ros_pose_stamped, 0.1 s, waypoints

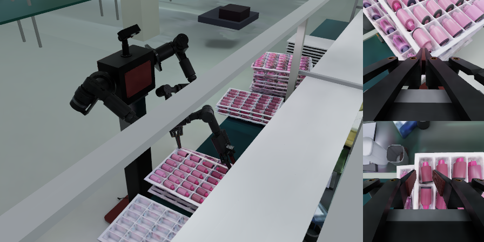R 711 -73 244, 47 5 -88, 1 -100 -5, 39. L 341 -46 209, 50 -37 -78, -59 -81 0, 0. Camera 1195 -1307 1435, -46 69 -56, 83 55 0
right_pose: {position: {x: 0.7109, y: -0.0731, z: 0.2444}, orientation: {x: -0.970, y: 0.001, z: -0.241, w: 0.026}}
right_gripper: {position: 0.0389}
left_pose: {position: {x: 0.3412, y: -0.0463, z: 0.2087}, orientation: {x: 0.897, y: -0.293, z: 0.315, w: 0.103}}
left_gripper: {position: 0.0000}

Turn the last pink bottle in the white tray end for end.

right_pose: {position: {x: 0.7341, y: -0.0767, z: 0.2400}, orientation: {x: -0.959, y: 0.005, z: -0.283, w: 0.031}}
right_gripper: {position: 0.0387}
left_pose: {position: {x: 0.3402, y: -0.0435, z: 0.2065}, orientation: {x: 0.897, y: -0.293, z: 0.314, w: 0.102}}
